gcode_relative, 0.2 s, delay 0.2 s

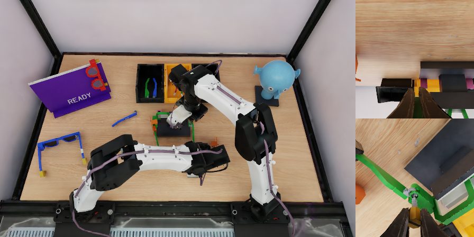R 323 -64 119, 2 0 -100, 69 72 1, 12. L 234 -78 65, 69 1 -73, -1 100 0, 5. Camera -164 -6 964, 50 -1 -87, 0 -100 1

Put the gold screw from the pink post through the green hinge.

T1 G91 G1 X0.0 Y0.0 Z0.0 A0.0 B0.0 C0.0 S0.0
T2 G91 G1 X2.0 Y0.5 Z0.5 A0.0 B0.0 C0.0 S0.0
